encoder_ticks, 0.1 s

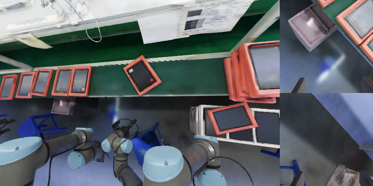R joints 1 -122 -108 -59 65 54, 244 90 -40, 45 -30 -84, 53 -66 52, 87. L joints 0 -80 -100 -86 72 41, 216 837 336, 34 7 -94, 71 -67 20, 88. Camera 312 -187 900, 19 23 -95, 3 -97 -23
2055,656,816,1372,2786,2658,87,2049,1138,910,1068,2867,2516,88

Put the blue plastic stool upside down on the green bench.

2020,577,896,1289,2880,2700,87,2049,1138,910,1068,2867,2516,88
